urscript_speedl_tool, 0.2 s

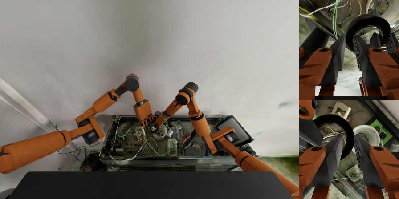R 42 568 362, -25 94 25, 71 0 71, 19. L -2 558 327, 24 94 -24, 71 0 71, 15. Base. Camera 795, 0 69 73, 100 0 0

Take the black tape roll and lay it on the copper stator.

speedl(in_tool([0.000, 0.000, 0.000, 0.00, 0.00, 0.00]), a=5) # right
rq_move(207) # right
speedl(in_tool([0.000, 0.000, 0.000, 0.00, 0.00, 0.00]), a=5) # left
rq_move(211) # left
set_base([0.000, 0.000, 0.00])
